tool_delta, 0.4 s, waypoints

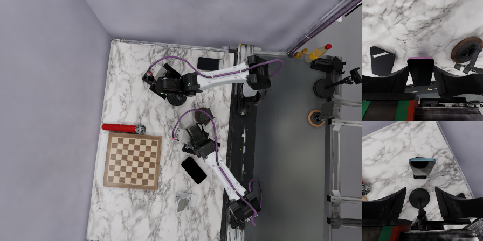R -88 908 266, -59 66 46, 54 -9 84, 86. L 89 998 -32, -21 97 9, 33 -2 94, 71. Camera 1054, 0 100 8, 100 0 0

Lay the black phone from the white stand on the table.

R524503492500510503501 L493502510501495500458
